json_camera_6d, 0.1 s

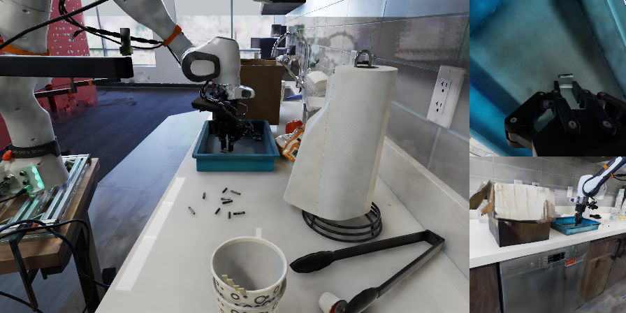R -25 -33 994, 1 92 39, -79 -24 57, 28. Camera 380, 0 -92 -39
{"arm": {"position": [-0.025, -0.033, 0.994], "rotation": [-0.618, 0.316, -0.720, -0.786, -0.236, 0.571], "gripper": 0.028}}

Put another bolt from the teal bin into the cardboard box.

{"arm": {"position": [-0.020, -0.075, 0.982], "rotation": [-0.618, 0.309, -0.723, -0.786, -0.246, 0.567], "gripper": 0.000}}
